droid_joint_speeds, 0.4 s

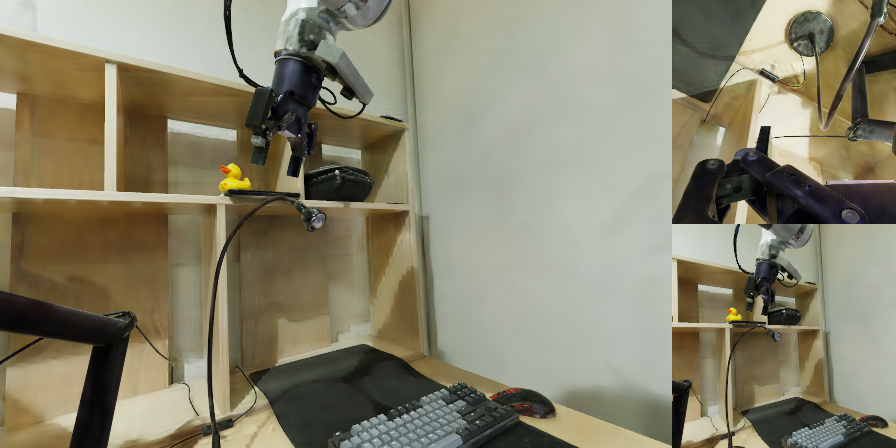R joints 7 11 2 -83 6 111 -24, 677 134 490, 27 16 -95, -51 86 0, 87. Camera 239 328 370, 82 -57 7, -57 -82 -5

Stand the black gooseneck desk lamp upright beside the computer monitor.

[0.01, 0.10, 0.01, 0.13, -0.01, -0.02, -0.03, 0.00]
